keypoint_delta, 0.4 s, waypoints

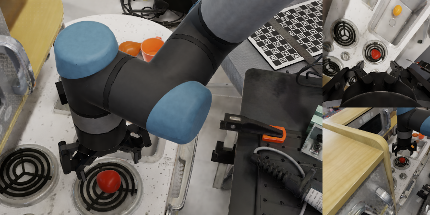R -89 667 375, 1 100 0, 93 -1 36, 85. Camera 775, 0 80 60, 100 0 0

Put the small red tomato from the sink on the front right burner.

R530449493495500500503500503
